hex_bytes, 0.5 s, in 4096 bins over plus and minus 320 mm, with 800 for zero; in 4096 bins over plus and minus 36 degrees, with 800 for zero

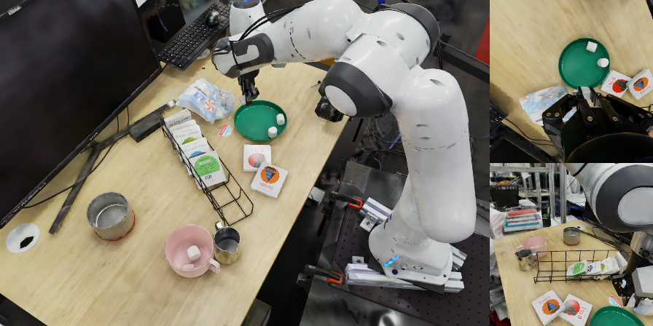R 13 902 895, 2 100 1, 37 1 -93, 23. Camera 1030, 1 82 58, 100 -1 0

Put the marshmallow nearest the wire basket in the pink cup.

6C49397948397DC804BFF
